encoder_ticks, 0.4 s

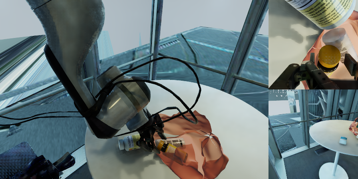R joints -9 24 -11 -132 -94 164 154, 525 -201 55, 30 -47 -83, 95 20 23, 58. Camera 162 -391 544, 64 56 -53, 67 -75 0
1943,2315,1918,548,984,3910,3799,58

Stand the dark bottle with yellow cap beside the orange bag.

1934,2323,1918,556,967,3933,3815,3
